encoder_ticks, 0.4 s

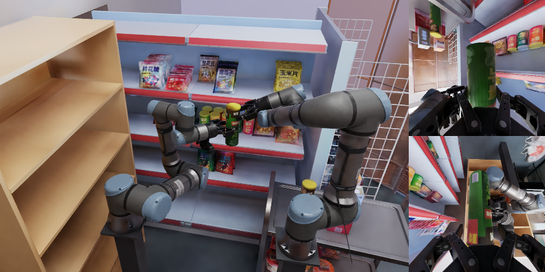R joints -66 -94 -117 -23 148 131, 451 -65 566, -5 90 -44, -100 -5 1, 87. L joints -105 -202 122 -287 -58 3, 450 -49 507, 67 -73 -11, 74 68 0, 68. Camera -843 -132 1272, 83 14 -54, 17 -99 0
1292,978,714,1791,3727,3536,87,850,-250,3432,-1213,1386,2084,68

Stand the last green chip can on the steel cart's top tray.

1303,973,716,1805,3720,3551,87,850,-250,3432,-1213,1386,2084,27
